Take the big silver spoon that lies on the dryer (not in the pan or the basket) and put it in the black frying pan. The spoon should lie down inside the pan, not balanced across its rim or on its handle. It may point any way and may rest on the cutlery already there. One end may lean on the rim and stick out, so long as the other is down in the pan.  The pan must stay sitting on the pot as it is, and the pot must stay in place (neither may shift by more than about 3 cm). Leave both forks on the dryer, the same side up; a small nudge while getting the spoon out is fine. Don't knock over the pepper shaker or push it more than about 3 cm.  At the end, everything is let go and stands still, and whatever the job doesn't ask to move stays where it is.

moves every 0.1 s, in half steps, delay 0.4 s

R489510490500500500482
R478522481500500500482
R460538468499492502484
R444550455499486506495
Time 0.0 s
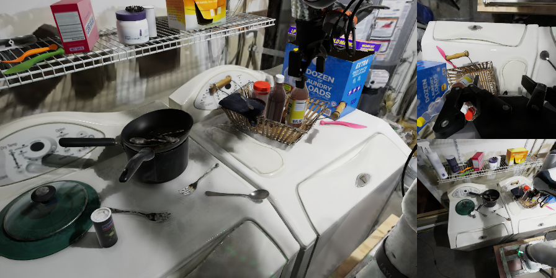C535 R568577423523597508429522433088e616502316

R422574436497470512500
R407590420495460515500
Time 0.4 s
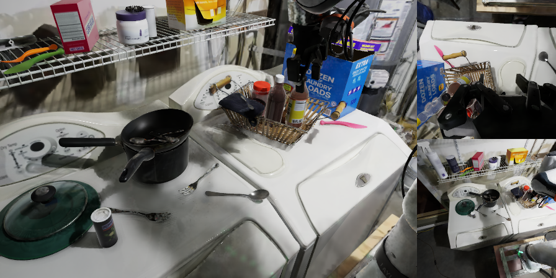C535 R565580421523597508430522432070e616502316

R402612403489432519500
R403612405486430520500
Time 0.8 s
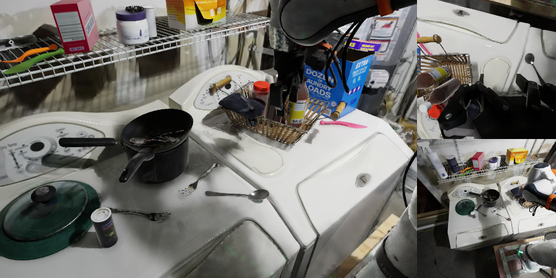C535 R551594411516598508444516419070e618502317

R413620423483448512500
R417620432485458508500
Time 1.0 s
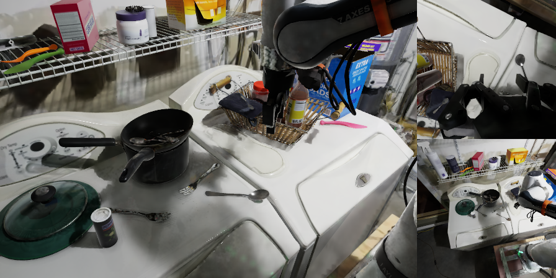C535 R543602404511599508458512410070e619502318

R434608448488472506500
R447596463494484504500
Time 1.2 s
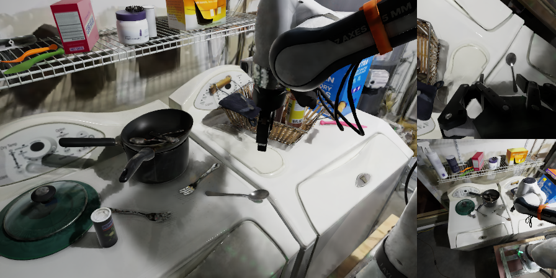C535 R534613395504600506478507403070e618501322

R464574478496492503500
R476556486
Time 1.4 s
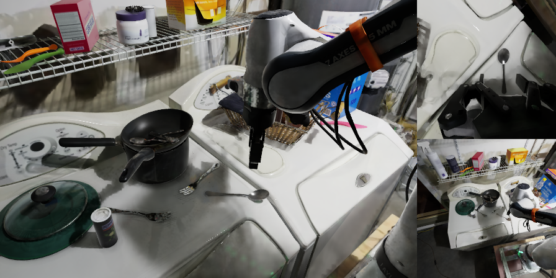C535 R528622389502600503490503401070e613500327

R485532490
R490514493
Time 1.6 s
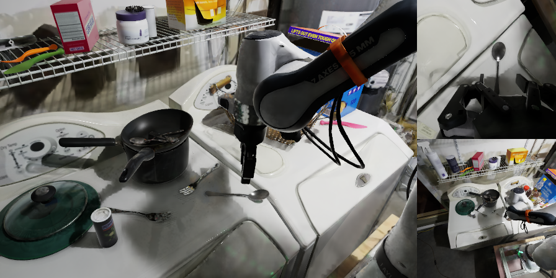C535 R525627386501600501494502400070e609499330

R492504494
R492498494
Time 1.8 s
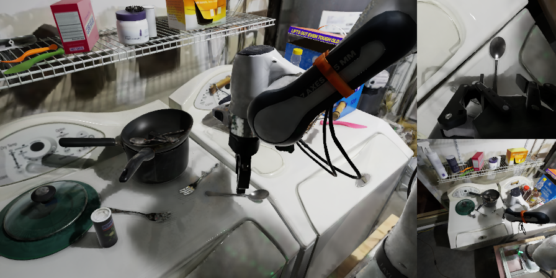C535 R522635385501600501496501400070e603499334

R492496494
R492496494
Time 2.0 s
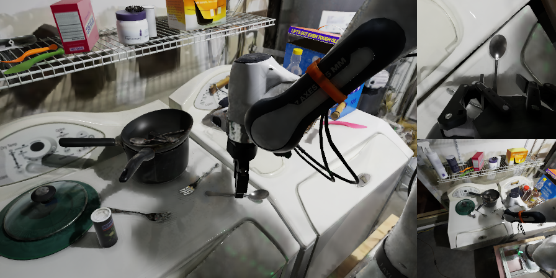C535 R522637385501600501497501400070e601499335

R494498495
R497498496
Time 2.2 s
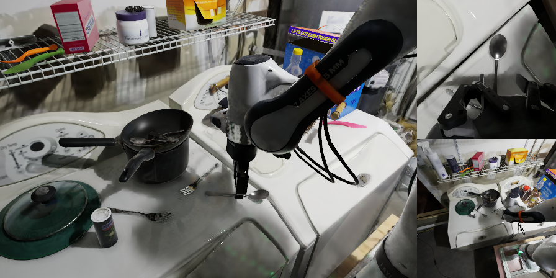C535 R522637385501600501497501400070e601499335

hold
hold
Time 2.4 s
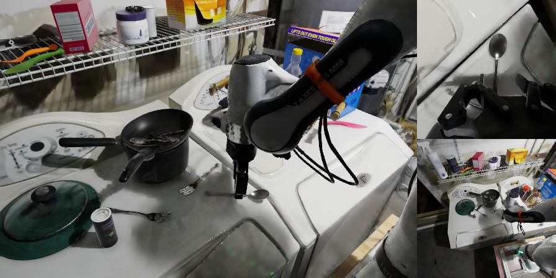C535 R522637384501600500496500400070e601499335

hold
hold
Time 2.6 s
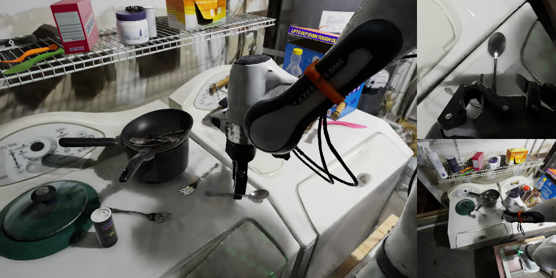C535 R521637384500600500496500400070e601499335

R503504504500500500464
R506508505500498500464
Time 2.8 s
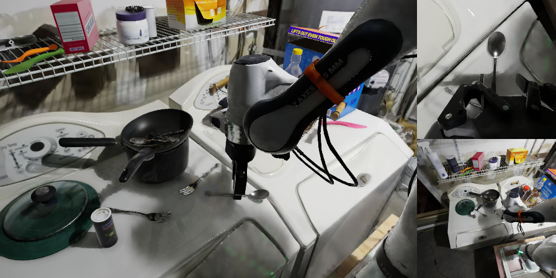C535 R521637384500600500496500400070e601499335

R507514508500498500466
R509516509500498500477
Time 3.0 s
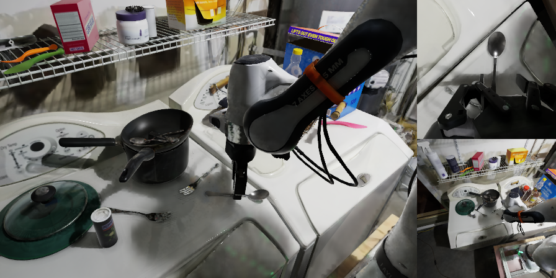C535 R521637384500600500496500400070e601499335

R508520511498500499487
R508524511
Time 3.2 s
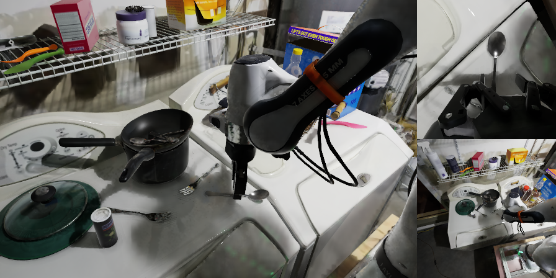C535 R521637384500600500497500400057e601499335

R507526512
R507526512
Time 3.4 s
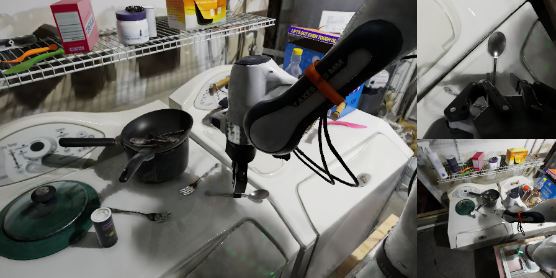C535 R521637384500600500498500400042e601499335

R506526512
R506526512
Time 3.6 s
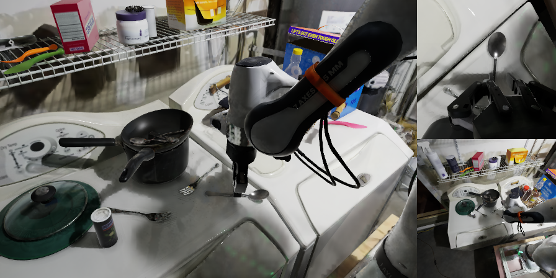C535 R521638384499600500498500400034e601499336

R506526512
R506526512
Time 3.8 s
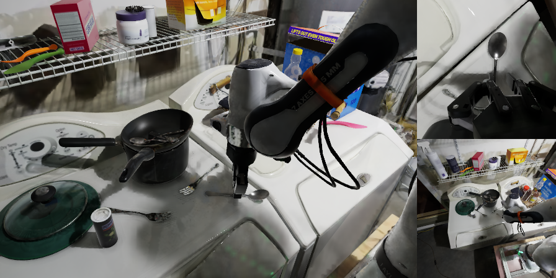C535 R522639384500600500498500400034e599499336

R506526512
R506528512
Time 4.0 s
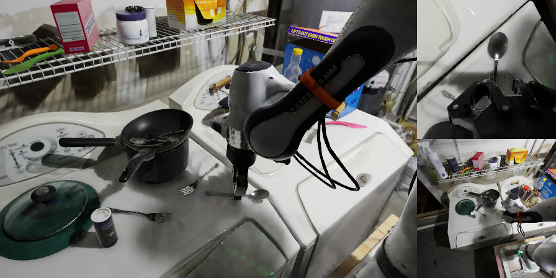C535 R522641384500600500498500400034e598500337

R506528512
R506526512
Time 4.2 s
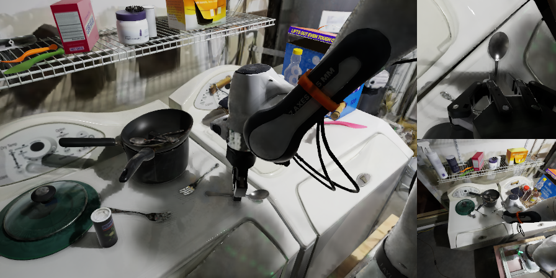C535 R521642384500600500498500400034e597500338

R506526510
R500500500500500500500
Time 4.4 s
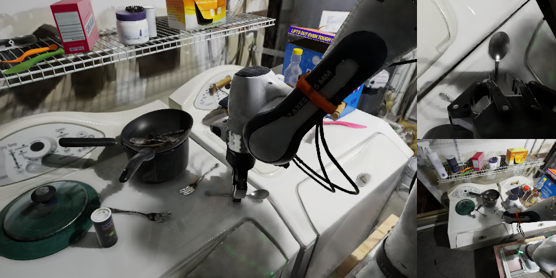C535 R521643384500600500498500400034e596500339

hold
hold
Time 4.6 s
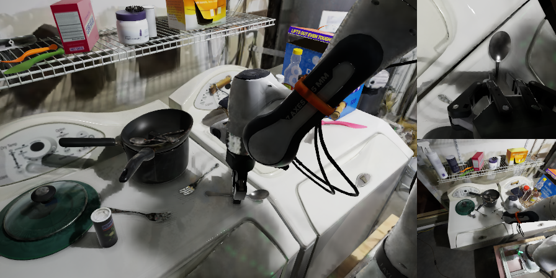C535 R521644384499600500498500400034e595500339

hold
R503502499500500500466
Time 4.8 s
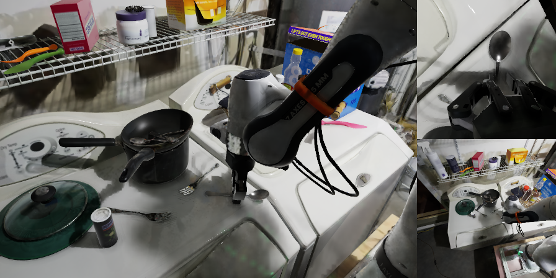C535 R521644384499600500498500400034e595500339

R500500500
R500500500500500500504
R500500500500500500513
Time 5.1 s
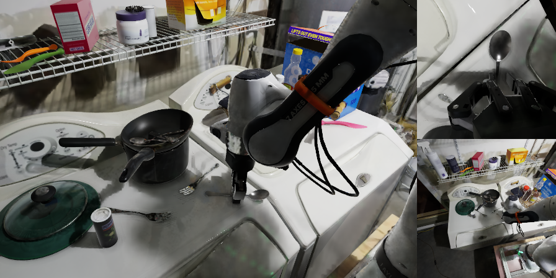C535 R521644384499600500498500400034e595500339

R500500500500500500523
R500500500500500500514
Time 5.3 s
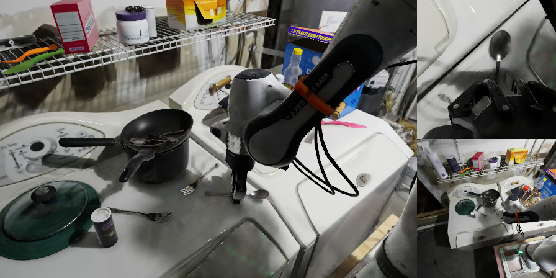C535 R521644384499600500498500400026e595500339

hold
hold
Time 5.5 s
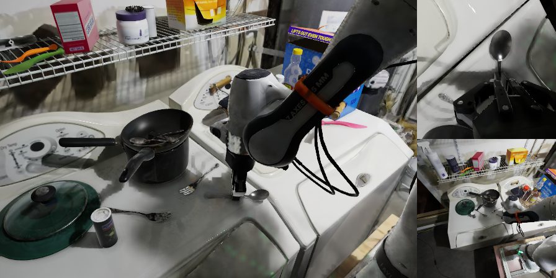C535 R521644384499600500498500400015e595500339

hold
R500502500500500500466
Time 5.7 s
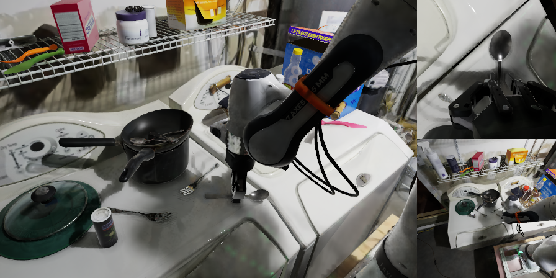C535 R521644384499600500498500400034e595500339

R500502500500500500466
R500504500500500500468
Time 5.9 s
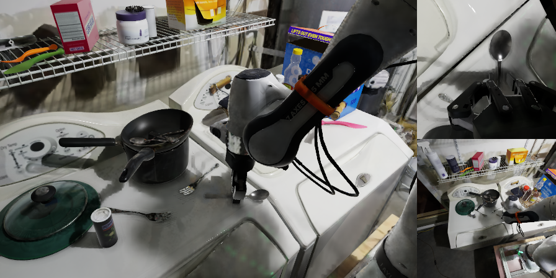C535 R521644384499600500498500400034e595500339

R500504500500500500479
R501504498500500500489
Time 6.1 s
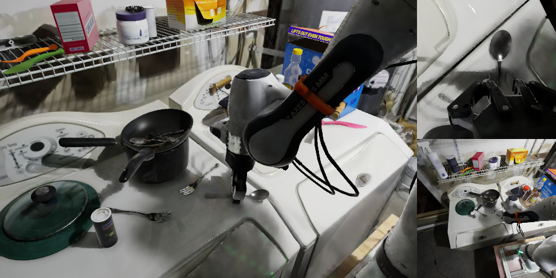C535 R521644384499600500498500400033e595500339

R501504498500500500494
R501504498500500500494
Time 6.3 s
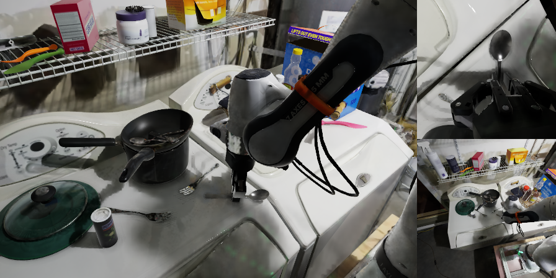C535 R521644384499600500498500400011e595500339

R501504498500500500494
R501504498
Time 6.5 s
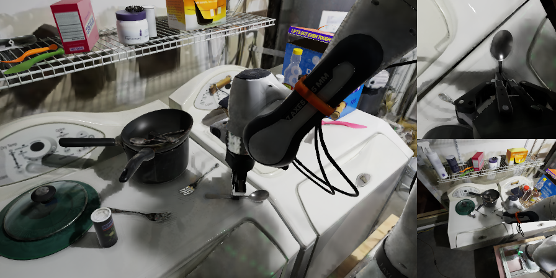C535 R521644384499600500498500400006e595500339

R503504499
R503504499
R503504499
R503490499
R502476501
R502440505
R502406510
R499362520
R497330530
R491314538
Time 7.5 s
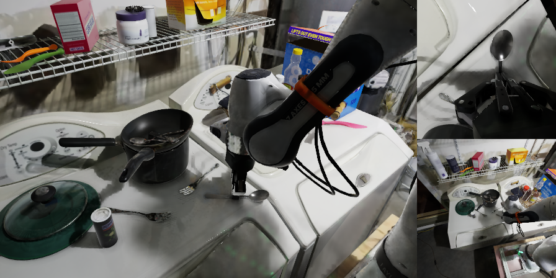C535 R521643384498600501498500400006e597500338

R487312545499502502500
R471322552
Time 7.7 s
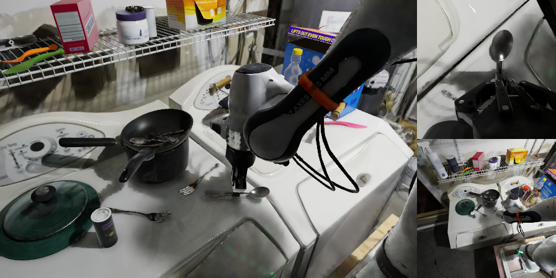C535 R520637385499600500498500400002e601499336

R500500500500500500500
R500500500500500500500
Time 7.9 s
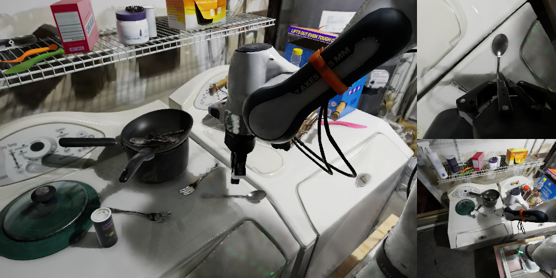C535 R519628386498600501499501400000e605499333

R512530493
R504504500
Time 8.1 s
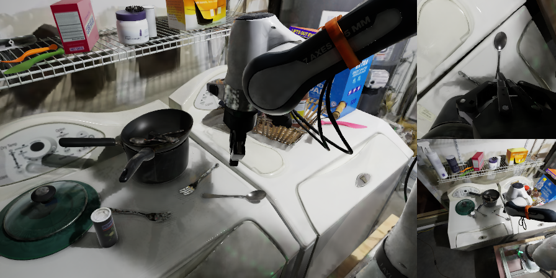C535 R517612389496600501498501400000e612500329

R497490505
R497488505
